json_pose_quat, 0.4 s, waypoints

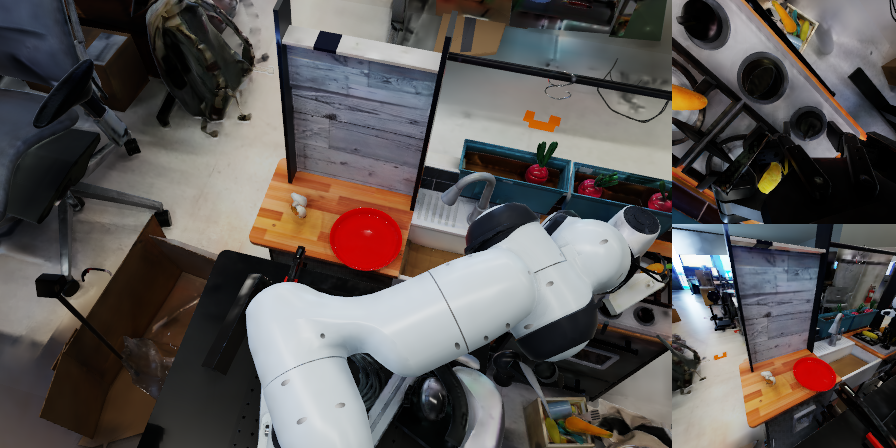R 513 -477 29, 1 0 -100, -73 69 0, 50. Camera -185 -96 1265, 50 15 -85, 29 -96 0
{"arm": {"position": [0.513, -0.477, 0.029], "rotation": [0.004, -0.397, 0.918, 0.000], "gripper": 0.050}}

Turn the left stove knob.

{"arm": {"position": [0.512, -0.475, 0.029], "rotation": [0.003, -0.397, 0.918, -0.001]}}
